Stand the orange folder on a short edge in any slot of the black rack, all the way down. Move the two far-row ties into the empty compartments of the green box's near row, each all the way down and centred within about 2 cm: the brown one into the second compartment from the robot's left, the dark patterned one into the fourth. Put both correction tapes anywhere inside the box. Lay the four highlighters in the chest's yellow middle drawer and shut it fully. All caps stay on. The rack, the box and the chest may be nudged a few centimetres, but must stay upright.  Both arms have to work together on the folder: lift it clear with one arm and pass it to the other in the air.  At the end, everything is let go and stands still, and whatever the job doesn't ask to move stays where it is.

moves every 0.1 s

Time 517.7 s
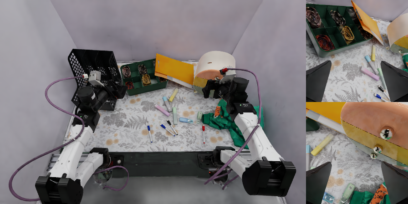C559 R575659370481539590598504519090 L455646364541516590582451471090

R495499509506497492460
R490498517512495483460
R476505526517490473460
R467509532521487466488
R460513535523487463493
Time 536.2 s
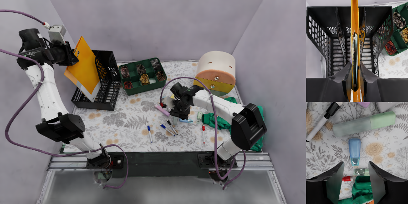C559 R538693343483598511521493597044 L404621389516553584599494485010

L491542519494496503491
L492538516494496503491
L494530512495497503491
L495527511496498503491
L495521507497498502537
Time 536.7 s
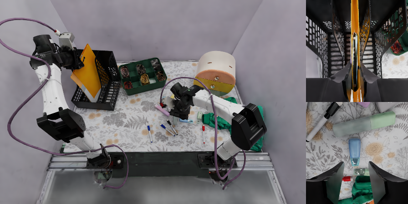C559 R538693343483598511521493597044 L404634393516559579599493485012

L494515505497497502537
L494510504498497502533
L495512501496497502500
L495513499495497501500
L495514498495497501500
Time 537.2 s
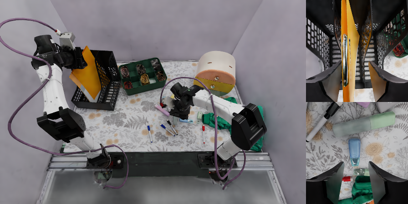C559 R538693343483598511521493597044 L403634395515557581599495485046

L496514498495497500500
L497513498495498500500
L499511498496499500500
L500508498497499499500
L501505497
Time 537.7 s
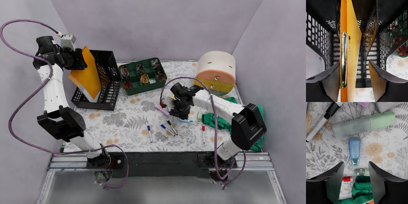C559 R538693343483598511521493597044 L402637395512560579599496488046

L502502497
L502500498
L501499499
L501498499
L501498499
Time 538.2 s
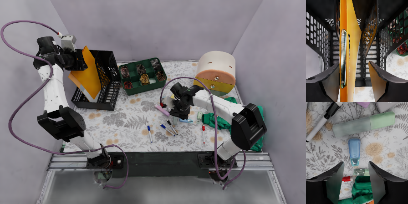C559 R538693343483598511521493597044 L402638394512561578599495488046

L501498500
L501498500
L501497500
L501498500
L501498500
L501498500
L503489489497500499516
L505480479493501497516
L505458483497499501500
L504442492503497505492
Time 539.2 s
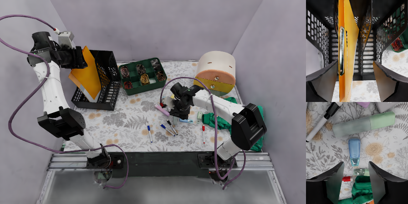C559 R538693343483598511521493597044 L403632391513563577599494488062

L526456498503497508491
L544476501500497509493
L565499503496497507500
L571503504497497507500
L567512506497494506500
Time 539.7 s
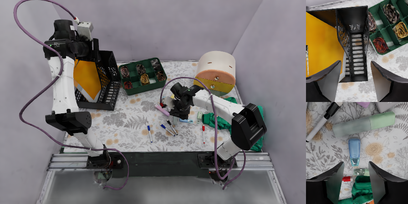C559 R538693343483598511521493597044 L428623393512564576598504481054

L562520509498491505500
L552532518498487505500
L545541525499484505500
L532550536501480505500
L524563547501477505500
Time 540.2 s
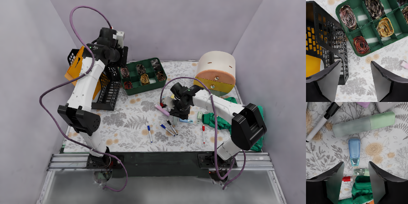C559 R538693343483598511521493597044 L453637395506570571598508483054

L510573553501474505500
L501574556503472504500
L492566551506472502500
L487557547508473501500
L485545539509477500500
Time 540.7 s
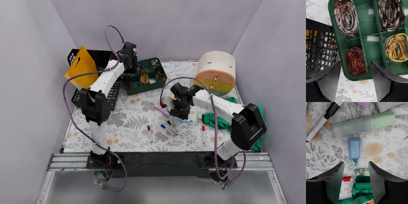C559 R538693343483598511521493597044 L457670411484574565599513510054

L485537535508481500500
L483528528507486501500
L480522524506488501500
L476517519504491502500
L474515516503492503500
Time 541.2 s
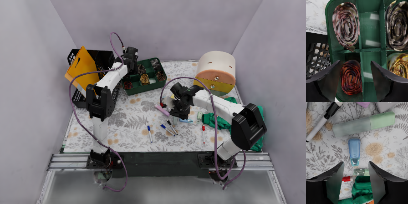C559 R538693343483598511521493597044 L456680418478573565597511521054

L478512512502494503500
L483510509501495503500
L487508506501496503500
L489505506501496503500
L489504506501496503500
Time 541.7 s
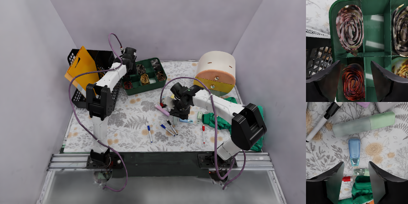C559 R538693343483598511521493597044 L453682419476572565597511523054

L489504506501496503500
L490503505501497503500
L492500505502497502500
L495495504502499501500
L498495503
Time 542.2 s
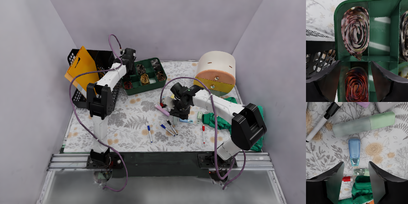C559 R538693343483598511521493597044 L450684421472571564596514526054

L501496501
L501497500
L501497500
L501497500
L501497500
L501497500
L501497500
L501497500
L501497500
L501497500
L501497500
L500499504501500499491
L498501508501499499491
L497503511501499498493
L495508512
